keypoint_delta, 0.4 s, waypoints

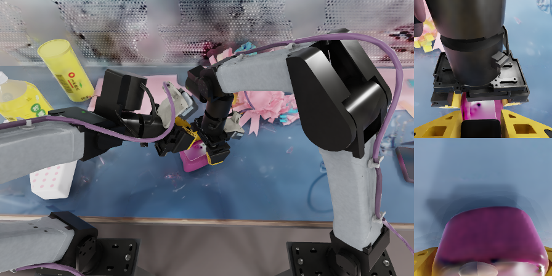R -13 541 350, -22 96 -18, 49 -5 -87, 69. L -49 430 331, 72 59 36, 46 -2 -89, 28. Camera 562, -1 81 59, 100 2 0

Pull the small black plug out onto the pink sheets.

R501501495493499536511505492 L438499527456503574472501518
